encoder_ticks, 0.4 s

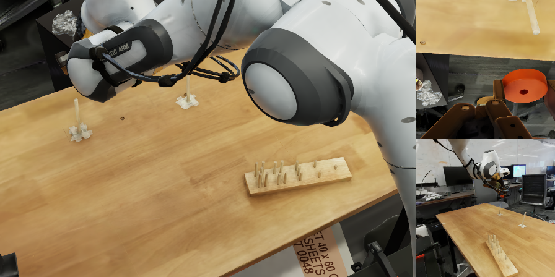R joints 23 38 -3 -96 7 165 3, 759 274 180, 48 18 -86, -21 97 9, 36. Camera -156 437 1003, 59 -28 -76, -44 -90 0
2310,2481,2010,956,2127,3924,2087,36

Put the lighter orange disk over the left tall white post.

2342,2515,1995,970,2125,3948,2112,0
